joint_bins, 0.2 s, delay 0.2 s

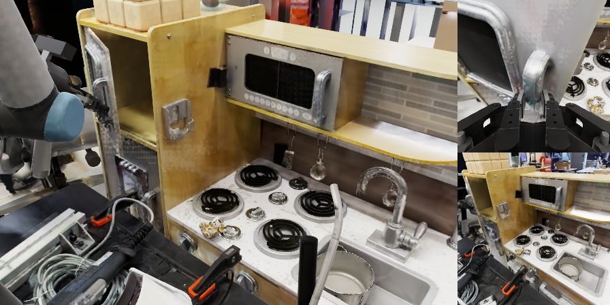R joints -148 -74 143 -206 -110 18, 391 305 301, 76 7 -64, 10 -100 0, 21. Camera -23 -475 656, 63 60 -49, 69 -73 0

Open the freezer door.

116 127 143 108 155 104 218
